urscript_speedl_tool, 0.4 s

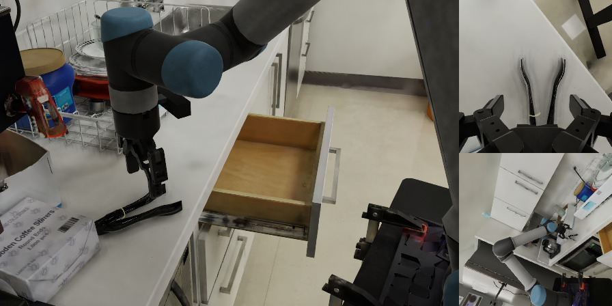R -154 490 676, -1 100 0, 57 1 -82, 85. Camera 556, 0 54 84, 100 0 0

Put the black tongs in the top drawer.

speedl(in_tool([-0.027, 0.011, 0.011, 0.01, -0.01, 0.02]), a=5)
rq_move(0)
